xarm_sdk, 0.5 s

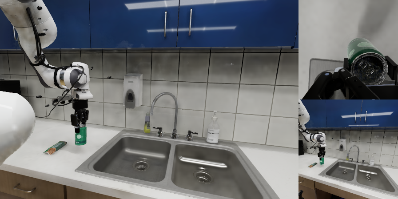R 534 184 140, -4 1 -100, 98 19 -4, 59. Camera -101 -347 432, 96 24 -15, 25 -97 3
arm.set_servo_cartesian([534.2, 184.4, 140.2, -177.9, -0.8, 101.2])
arm.set_gripper_position(577)

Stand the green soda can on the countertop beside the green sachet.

arm.set_servo_cartesian([535.9, 254.6, 122.9, -179.8, -0.1, 100.9])
arm.set_gripper_position(180)
